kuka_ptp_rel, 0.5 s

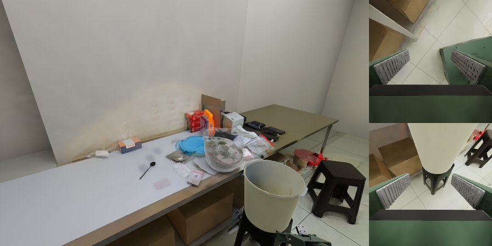R joints 111 -88 74 76 -9 -51 -158, 666 -432 -3, 74 -2 -67, -3 -100 0, 85. L joints -77 -80 119 -143 0 119 -15, 335 400 18, 14 -4 -99, -26 -96 0, 85. Torso joints 206. Base. Head 0 23. Camera 96 1 767, 93 4 -38, 4 -100 -1

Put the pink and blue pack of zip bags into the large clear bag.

L: PTP_REL {A1 0.05, A2 -0.03, A3 0.09, A4 0.05, A5 0.11, A6 -0.08, A7 0.04}
SET_torso({t1 35.3})
